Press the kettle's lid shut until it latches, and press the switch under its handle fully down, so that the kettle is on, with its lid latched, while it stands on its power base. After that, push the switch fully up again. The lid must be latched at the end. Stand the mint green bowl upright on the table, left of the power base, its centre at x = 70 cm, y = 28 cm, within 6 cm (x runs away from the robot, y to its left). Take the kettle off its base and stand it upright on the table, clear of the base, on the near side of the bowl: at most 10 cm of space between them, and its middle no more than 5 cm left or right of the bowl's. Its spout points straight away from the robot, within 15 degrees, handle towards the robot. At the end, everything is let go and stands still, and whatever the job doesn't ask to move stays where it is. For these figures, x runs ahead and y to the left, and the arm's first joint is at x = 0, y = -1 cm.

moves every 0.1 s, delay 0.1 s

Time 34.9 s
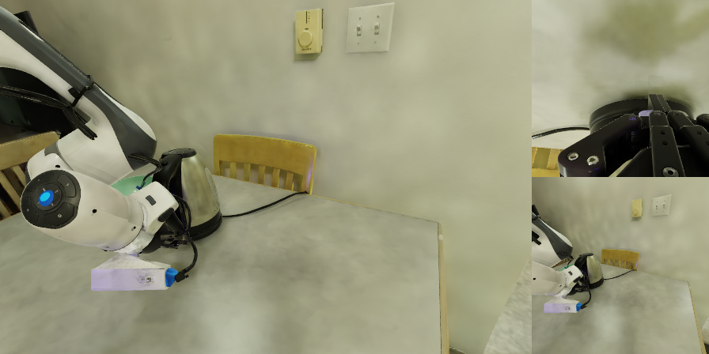C527 R440605367504577564400500507001e387460292

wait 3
R501500493
R500499486
R500494481
R500489476
R500477476
R501467477
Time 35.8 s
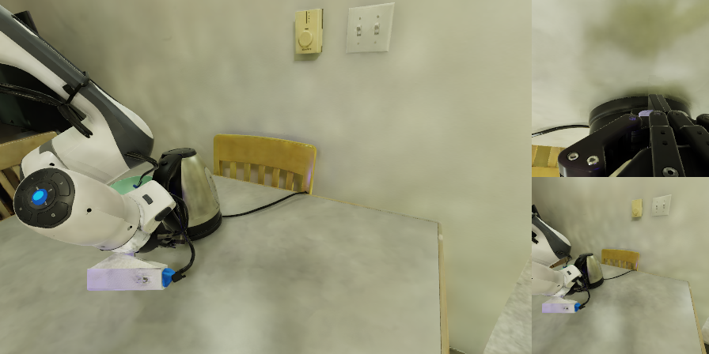C527 R439602366504577564400499507001e387458289

R500462479
R499461481
R498474483
R498488484
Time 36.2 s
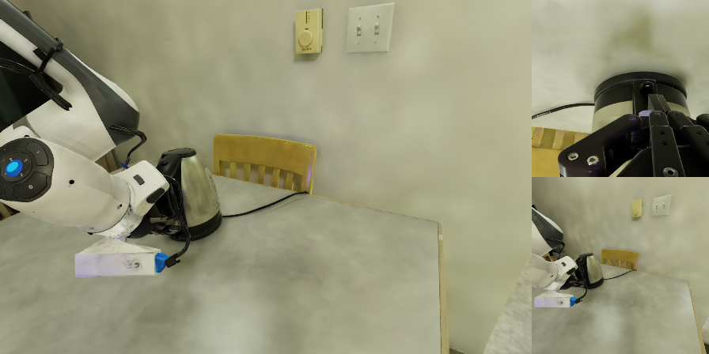C527 R440590364505576565400500507001e385452282

R497501485
R498509486
R499511487
R500510489
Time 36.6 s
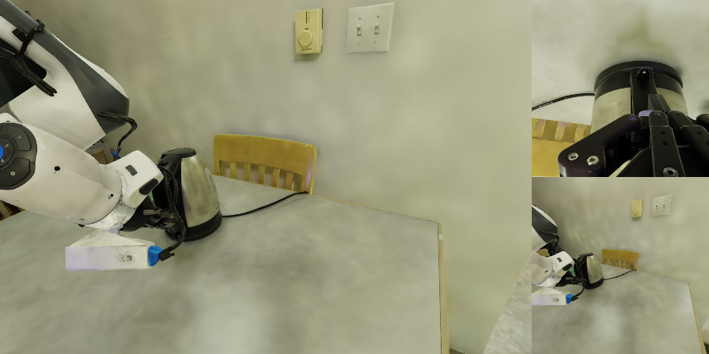C527 R439588363504576565400500507001e384450279

R501508491
R503506494
R503504497
R503503499
